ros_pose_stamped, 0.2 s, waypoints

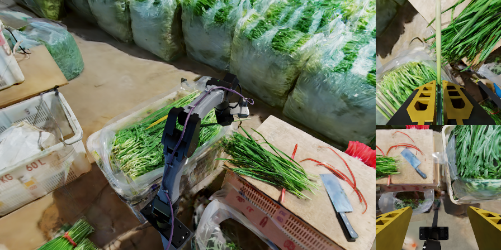R 277 -340 325, 47 -1 -88, 0 -100 0, 93. L 440 364 188, 35 -3 -94, -66 -72 -22, 7. Camera -205 -4 929, 51 46 -73, 67 -74 0
right_pose: {position: {x: 0.2772, y: -0.3404, z: 0.3255}, orientation: {x: 0.970, y: -0.002, z: 0.244, w: 0.002}}
right_gripper: {position: 0.0930}
left_pose: {position: {x: 0.4398, y: 0.3635, z: 0.1876}, orientation: {x: -0.911, y: 0.372, z: -0.168, w: 0.054}}
left_gripper: {position: 0.0067}

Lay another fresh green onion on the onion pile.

right_pose: {position: {x: 0.2772, y: -0.3404, z: 0.3256}, orientation: {x: 0.970, y: -0.002, z: 0.244, w: 0.002}}
left_pose: {position: {x: 0.4459, y: 0.2907, z: 0.1794}, orientation: {x: -0.852, y: 0.489, z: -0.172, w: 0.072}}
left_gripper: {position: 0.0047}
